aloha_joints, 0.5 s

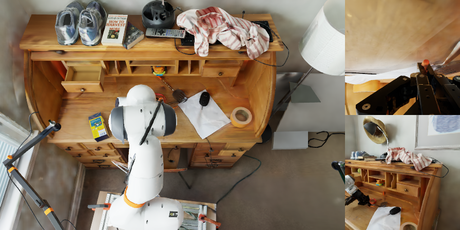R joints 3 40 13 -114 -86 120 149, 606 -1 33, 34 -72 -61, 91 40 3, 6. Camera -31 -91 1218, 45 5 -89, 11 -99 0
[0.059, 0.696, 0.222, -1.988, -1.494, 2.101, 2.606, 0.07]

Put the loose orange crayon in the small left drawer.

[0.056, 0.629, 0.231, -2.037, -1.439, 2.095, 2.553, 0.00]
